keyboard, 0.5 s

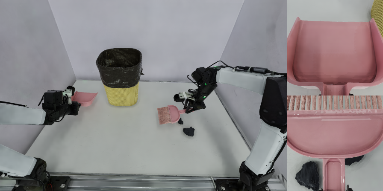R 241 525 500, -36 93 1, -3 -2 100, 21. L -365 552 549, 7 55 83, 100 0 -8, 26. Camera 655, 1 65 76, 100 -2 0

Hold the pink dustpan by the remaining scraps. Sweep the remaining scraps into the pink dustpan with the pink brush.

R> d62 r20 w28 i1 q2 l13 x21 L> d41 r25 s50 i1 e15 x26
